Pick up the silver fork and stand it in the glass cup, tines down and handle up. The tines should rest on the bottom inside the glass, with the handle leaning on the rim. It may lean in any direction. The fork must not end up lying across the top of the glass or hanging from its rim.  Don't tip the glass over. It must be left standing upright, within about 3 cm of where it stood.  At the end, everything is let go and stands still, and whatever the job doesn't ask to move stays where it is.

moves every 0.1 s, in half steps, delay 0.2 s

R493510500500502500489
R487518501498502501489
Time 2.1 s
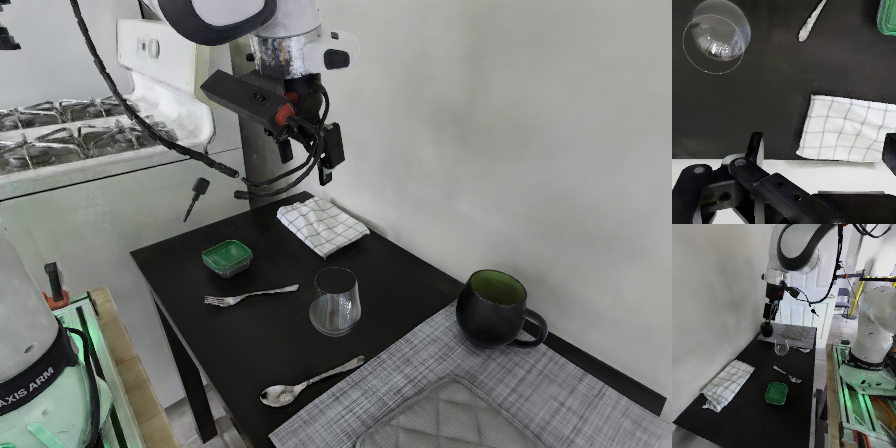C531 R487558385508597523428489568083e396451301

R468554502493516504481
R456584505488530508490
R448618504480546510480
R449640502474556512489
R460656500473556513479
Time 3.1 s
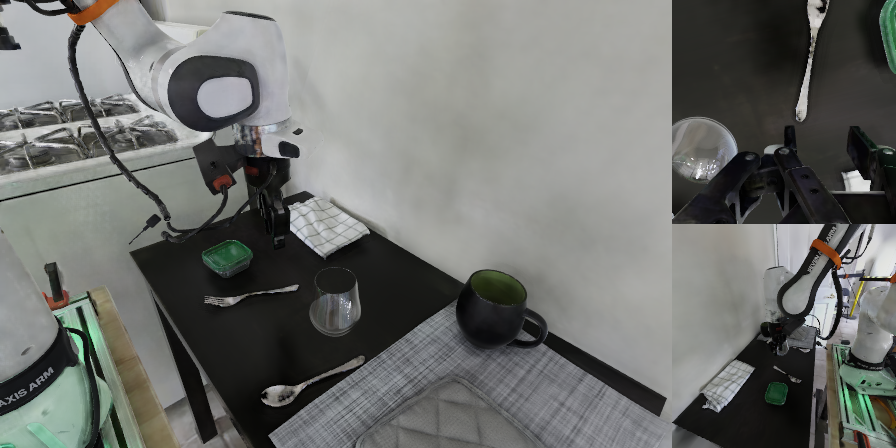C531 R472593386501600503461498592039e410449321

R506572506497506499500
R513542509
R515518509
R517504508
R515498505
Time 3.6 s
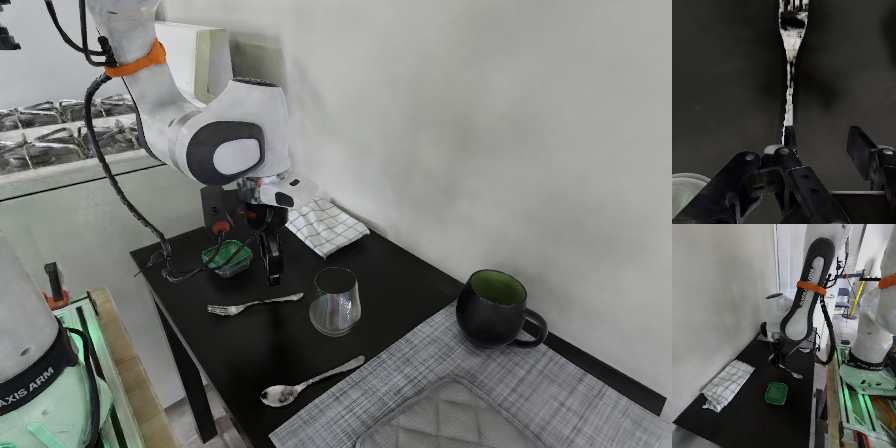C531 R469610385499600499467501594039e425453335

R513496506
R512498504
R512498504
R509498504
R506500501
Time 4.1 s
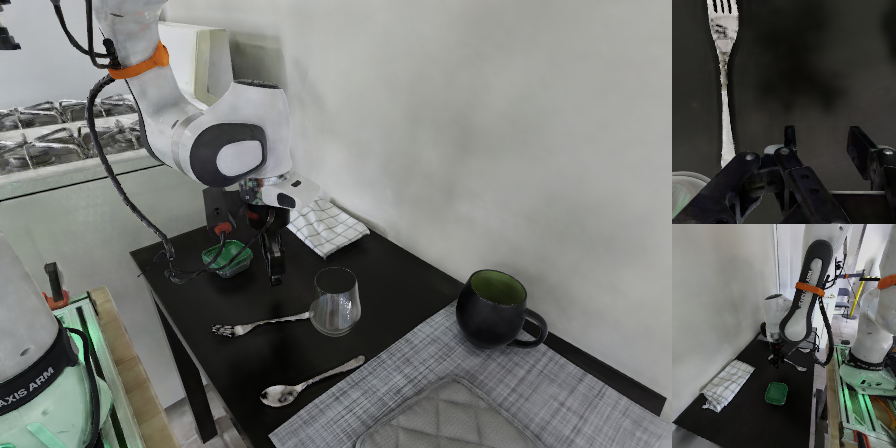C531 R470611385499600499467501595039e426453336

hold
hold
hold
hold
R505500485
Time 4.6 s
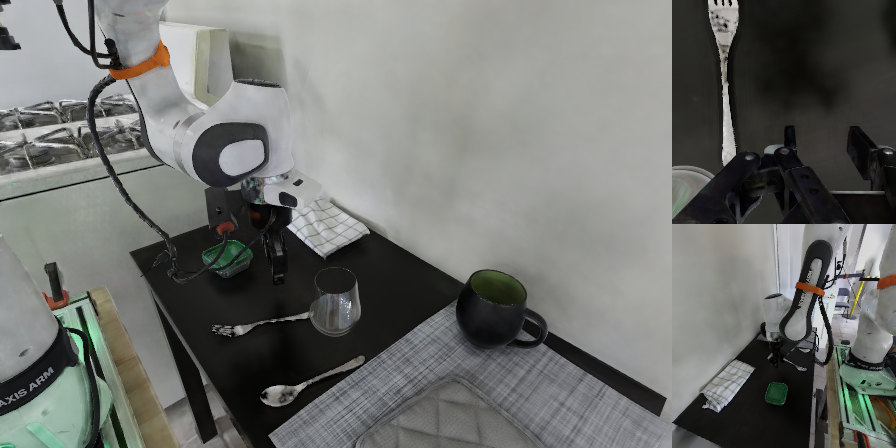C531 R471611386500600500468500595039e426453335

R511500472
R522498434503502493500
R531498400505500490500
R529498389504500488500
R523492391504498491500
R510486423503498493500
R502482451501496494500
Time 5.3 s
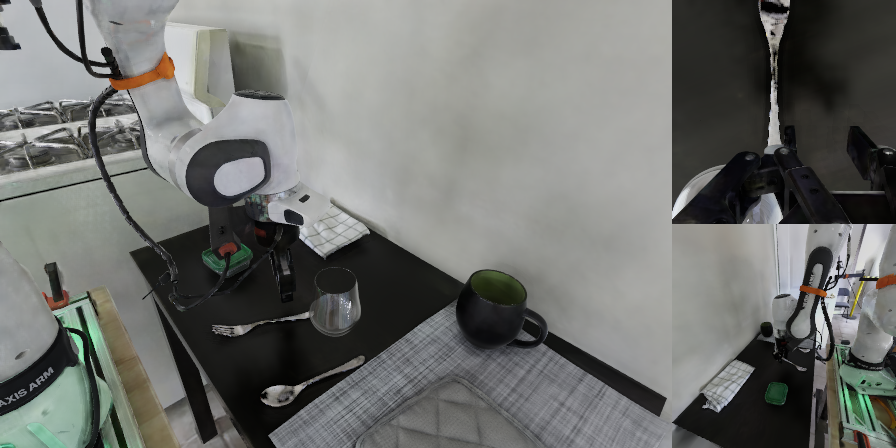C531 R477612374504600501471500596039e428453333

R496482474
R495484484
R494486487
R494486487
R494488487
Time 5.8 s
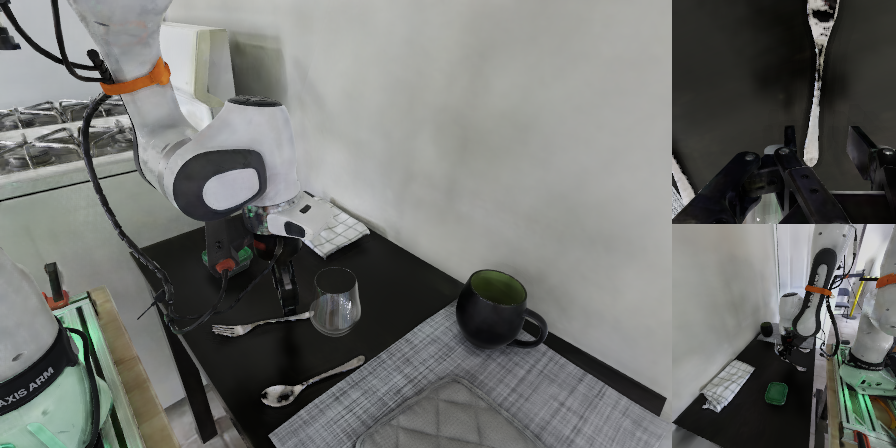C531 R478612368506600501470500595039e427453330

R494488487
R494488490
R495490492
R496494498
R497498499
hold
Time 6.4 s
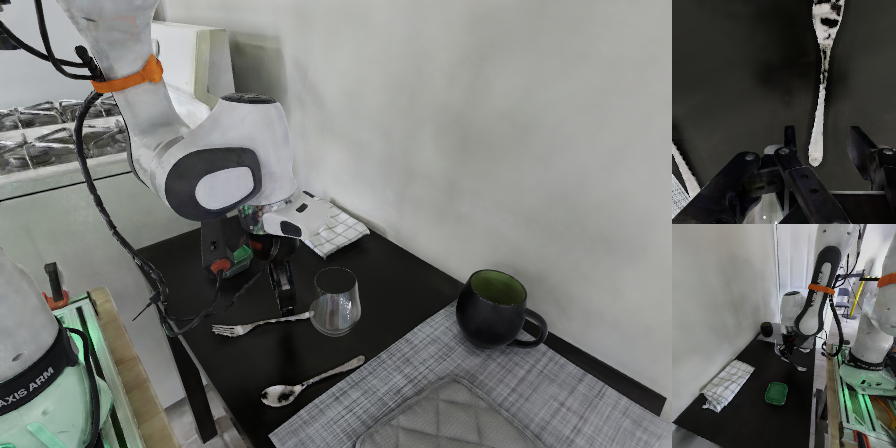C531 R478611366507600502470500595039e425452329

hold
R499504503
R499504503
R501504502
hold
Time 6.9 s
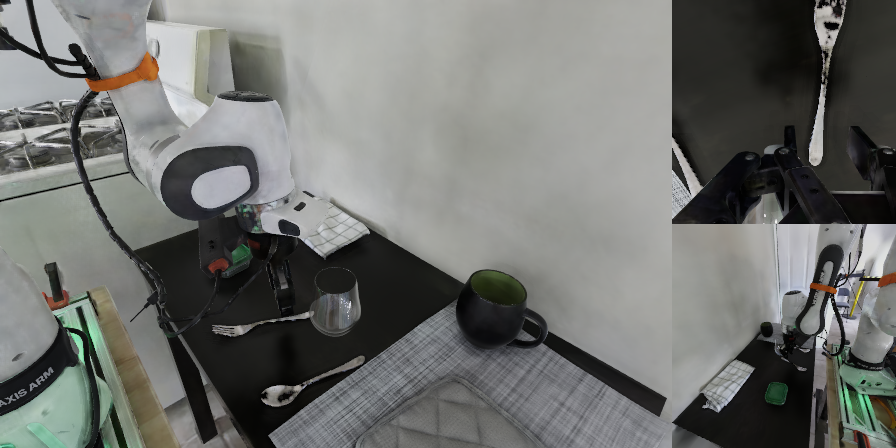C531 R477610366507600502469500595039e424452328

hold
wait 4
R502502503
R504500502
R505500504
R502500503
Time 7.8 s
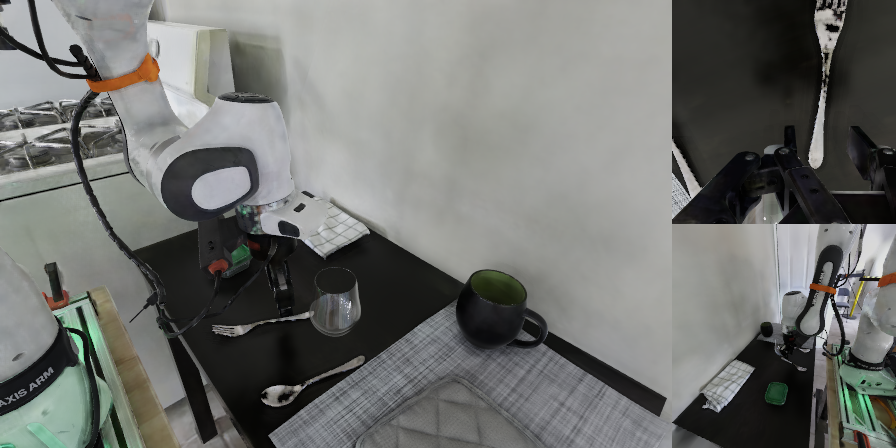C531 R477611366507600502469500595039e425452328

hold
hold
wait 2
R498508501500500500495
R497516502500500500495
R495530503500500500491
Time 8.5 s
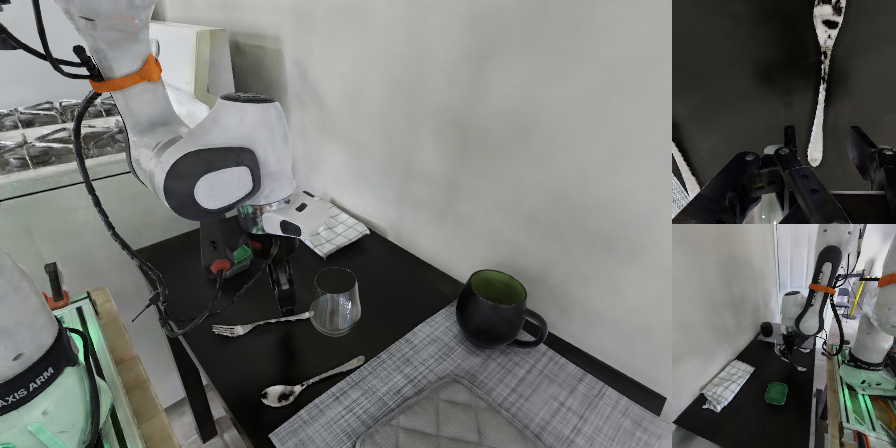C531 R478611366507600502469500595039e425452329

R493538504500500500494
R494534506
R496532505
R497528507
R499522506
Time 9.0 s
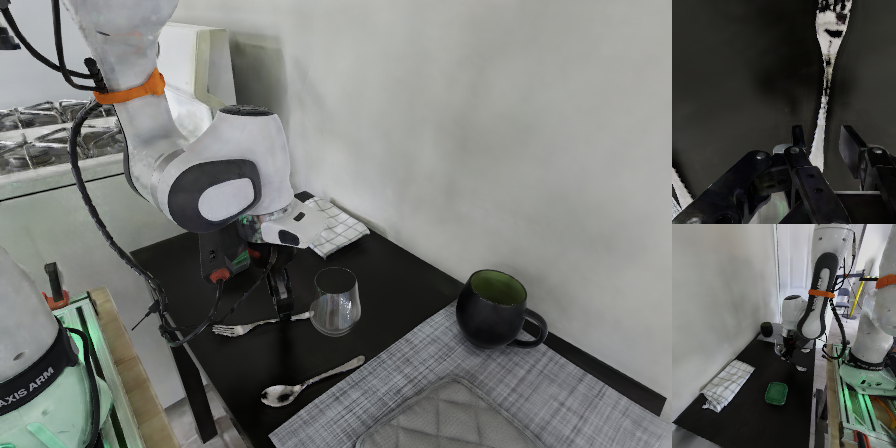C531 R476615366506600501468501595028e430454332

R499520506
R499518506
R500516504
R500516504
R500514504
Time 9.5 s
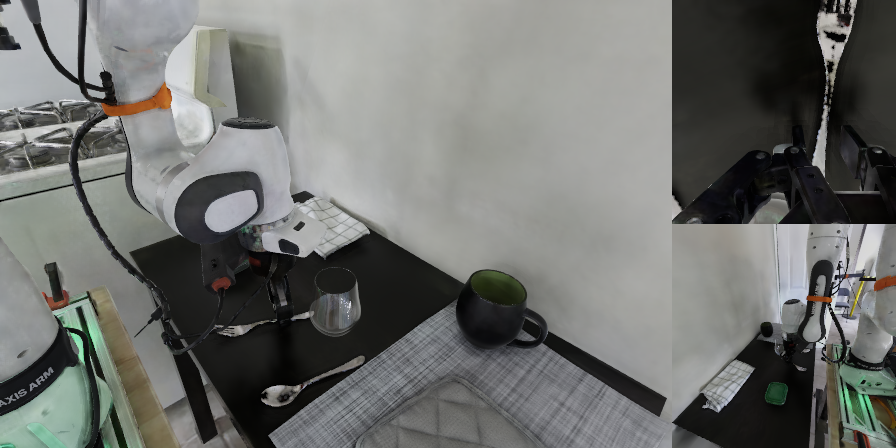C531 R476619366506600501468501595028e434456335

R500514504
R499510506
R499506506
R498504504
R498504504
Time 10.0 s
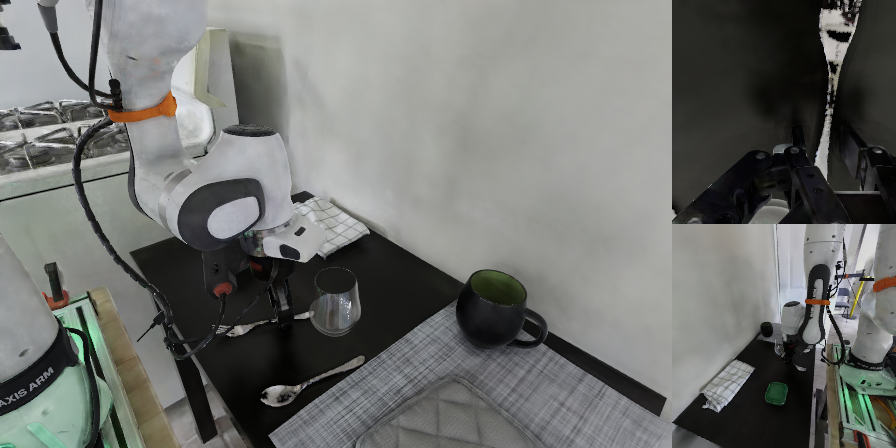C531 R476621367506600501468501595028e436457337

R498504504
R497504502
R498504501
R497504499
R497504499
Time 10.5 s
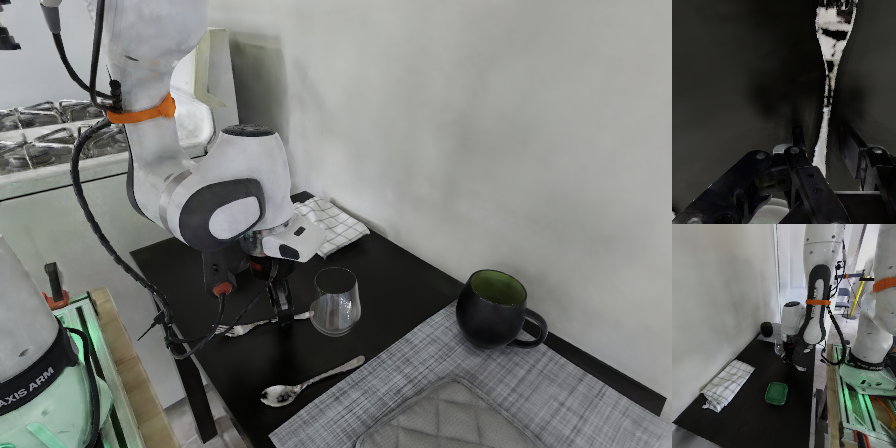C531 R476621367507600502469500595028e436457338

R497502499
R497500499
R497500499500500500471
R497500499500500500471
R496500498500500500475
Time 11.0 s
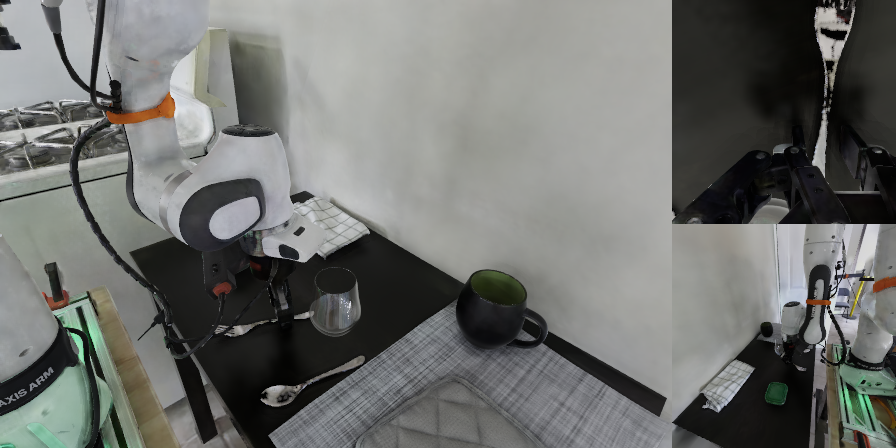C531 R477621367507600502469500595027e436457338

R497500492499500503484
R498500489499500503492
R498500489498500501492
R498500489498500501492
R498500489
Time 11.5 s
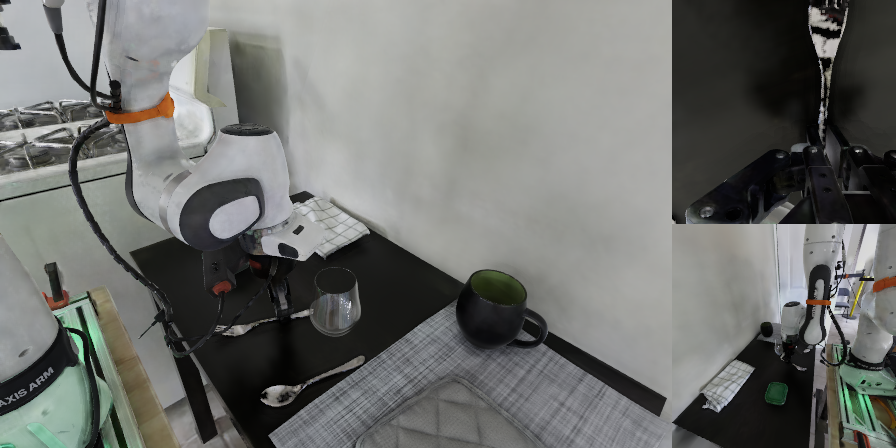C531 R476621368507600503469500595008e436457338

R497500492
R497500492
R497500492
R497500492
R497500492
R497500492
R497500492
R497500492
R497500492
R497500492
R497500492
R500498496
R500494500
R507470515
R514448529
R521398541500498500492
R530352547503496498492
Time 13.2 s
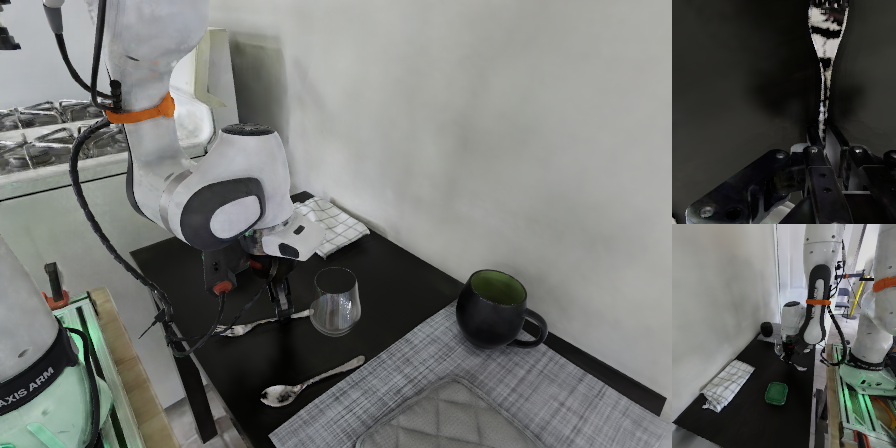C531 R476620368507600502469500595008e435457336

R530318540518482491492
R524300527531468485492
R511310514542456480492
R495328508551448479492
R484354505557442478492
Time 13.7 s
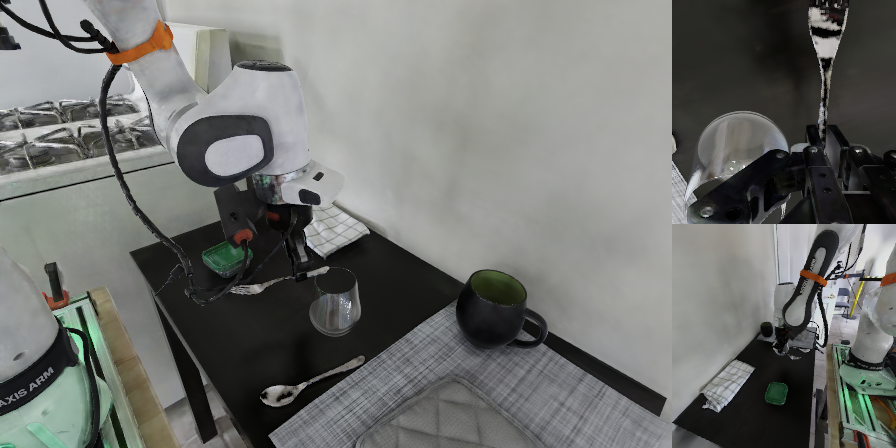C531 R485599375509599509462495592008e418451324

R479372508562438477492
R477388512564436478492e435552304
R476396518567434479492e453564311
R481404522569434478492
R485408524570434477492
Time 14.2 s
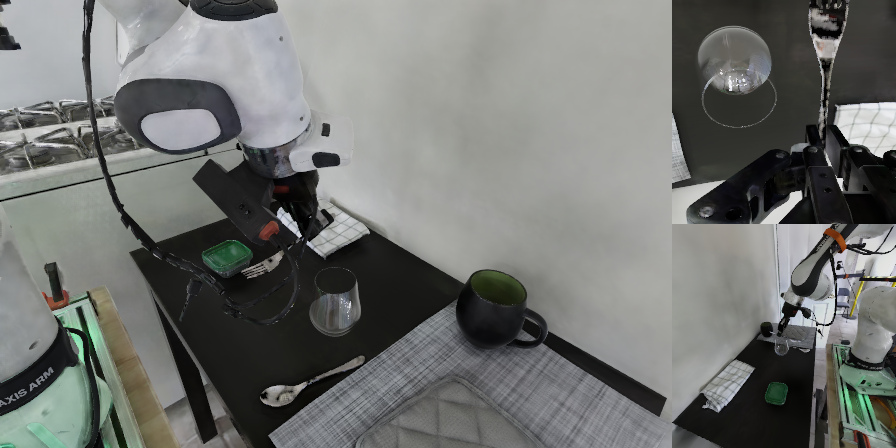C531 R489576373514590542432478569008e402453295

R489414528570434477492
R497414528572434475492
R508418528571436474492
R515424524571436474492
R519428526573436473492
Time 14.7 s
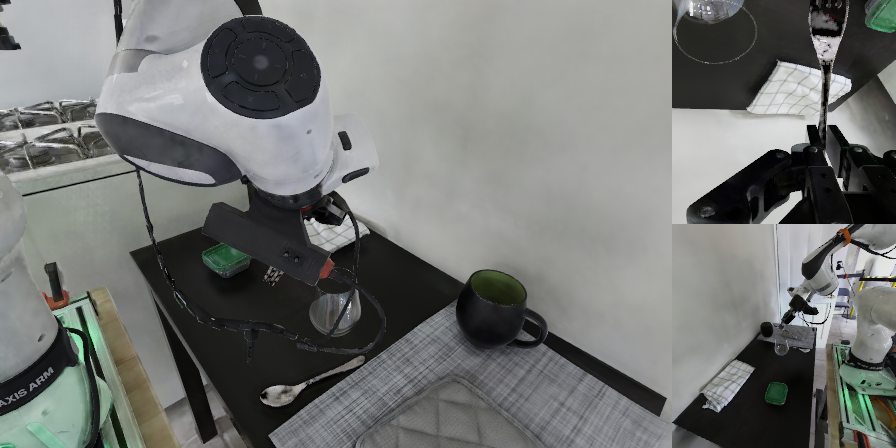C531 R488567372500568574409470527008e402463271

R500500500500500500492
R500500500500500500492
R497500499496504500492
R495498503
R498496504
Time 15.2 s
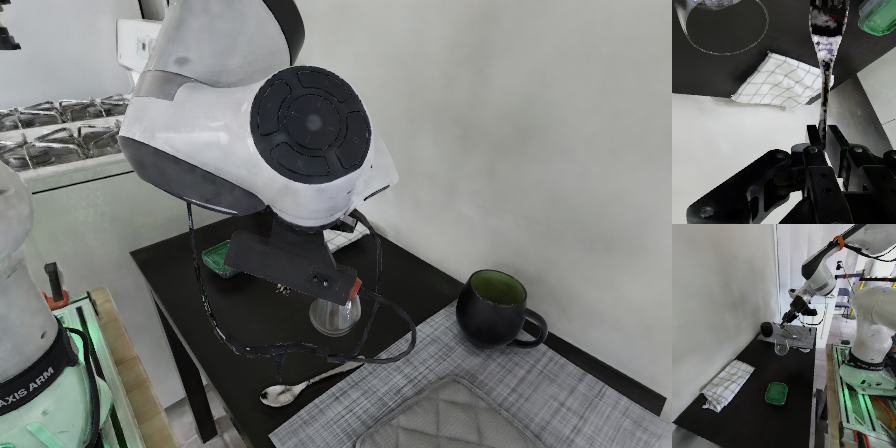C531 R489567370494563577406470517008e406464269

R499494506
R499492506
R499494506
R500494504
R499496503
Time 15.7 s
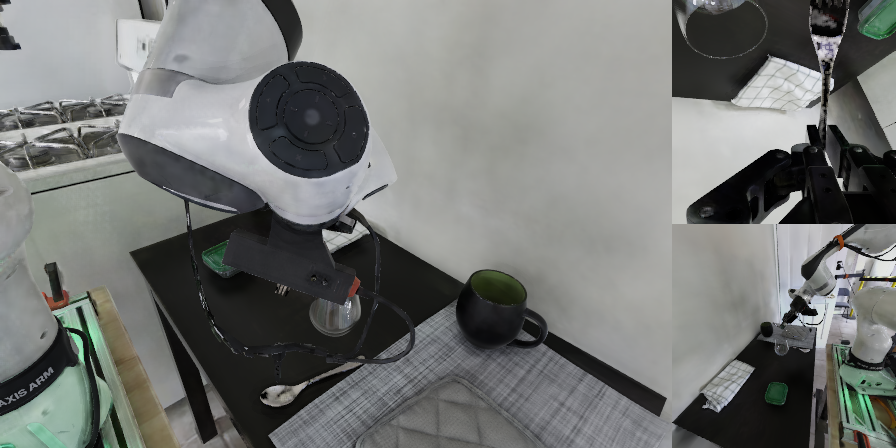C531 R489568370494564576406470518008e406464270

R499496503
R499494503
R499494503
R499496503
hold
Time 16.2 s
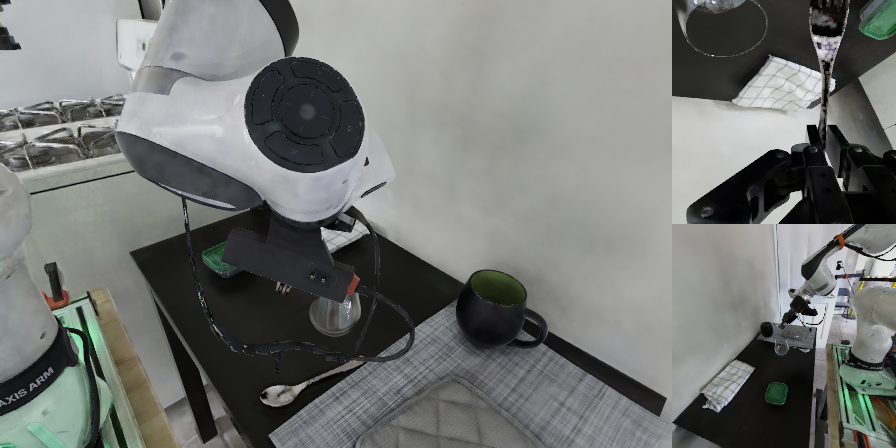C531 R489568370495565576406471518008e406464270

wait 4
R504496500503500501492
R507492500
R512486504510494496492
R516480506517490494492
R517476508521486492492
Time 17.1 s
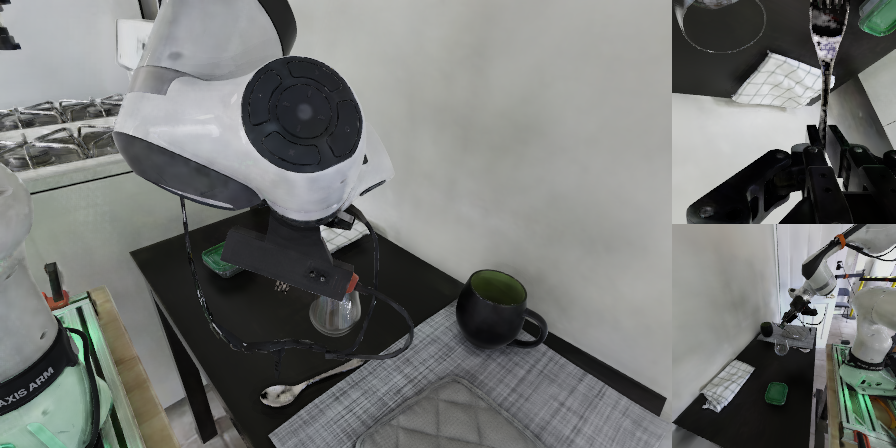C531 R489567370495564577406471518008e405464269

R517468515531478490492
R500500500500500500492
R500500500
hold
hold
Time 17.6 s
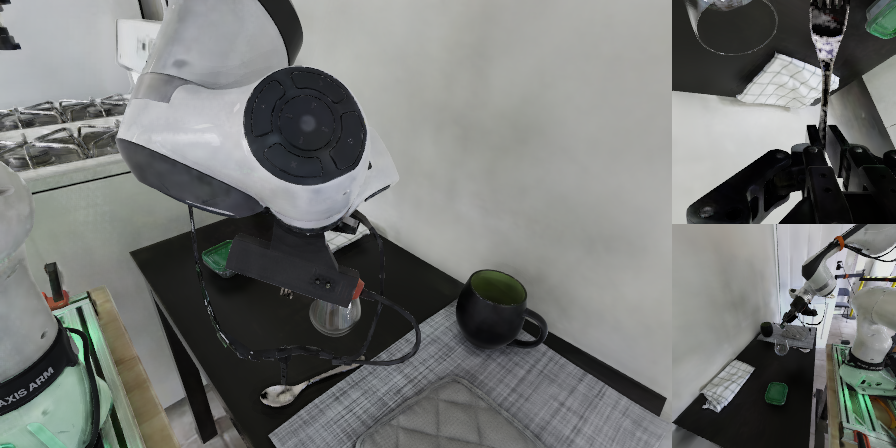C531 R490568369496564577405473518008e406464269

hold
R502498499501498502492
R501498502499498506492
R495494508490502518492
R490492514482506531492
R486492516465514546492
R485496514451518557492
R487502509440524562492
R489506505432528565492
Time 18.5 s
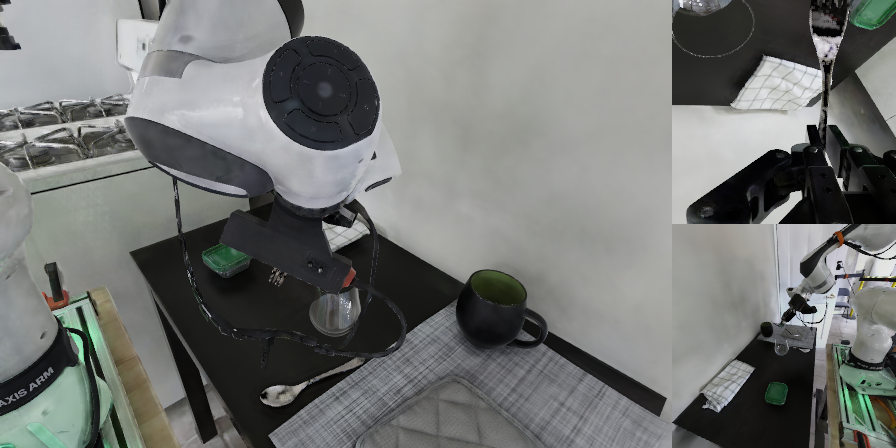C531 R488565371491567574411461524008e406462273

R494506502425534562492
R497504499421538558492
R501502497418542550492
R502498496416544546492
R506496494413548539492
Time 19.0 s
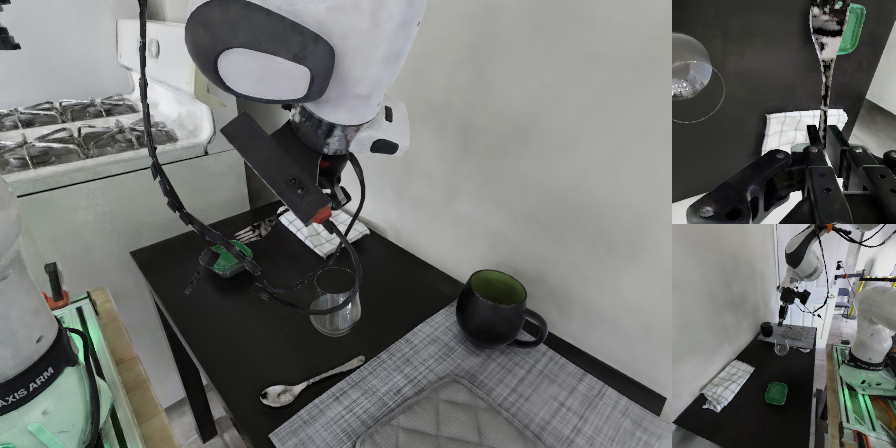C531 R486563373475584548436449557008e408453291

R507494493410550534492
R512494492408554523492
R513494491405554515492
R516496492404556506492
R516494492405556499492
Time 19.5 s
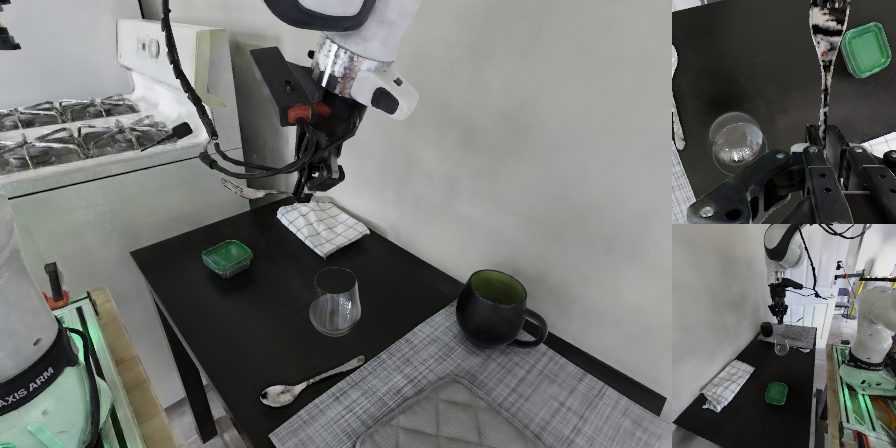C531 R486560371467594511469479592008e413450307

R518496491405558489492
R518496491406556482492
R518496491406556472492
R519496493408554464492
R519498493411550453492
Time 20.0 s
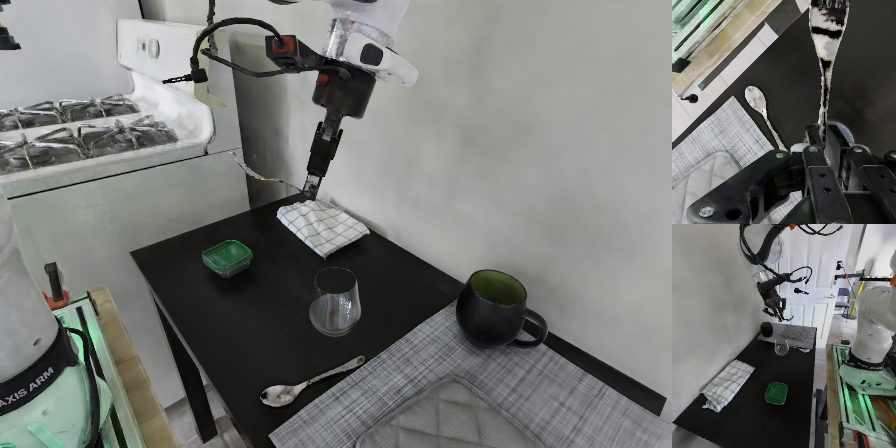C531 R489557366469590469505534594008e420450322

R517500494411548445492
R517502494416544435492
R517504494419540428492
R519508493423536421492
R518510491427532416492
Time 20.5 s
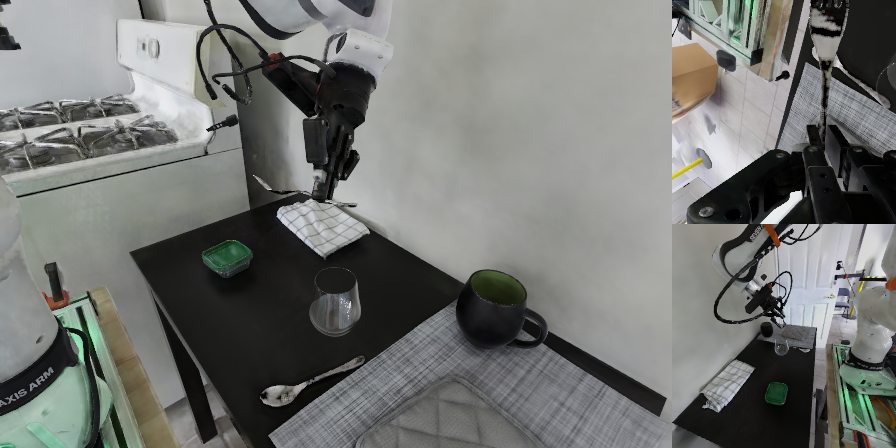C531 R494556361482572433550565557008e426453335

R517514489435526409492
R517518489439520404492
R514520489447512406492
R510522486452508410492
R504522488463502427492
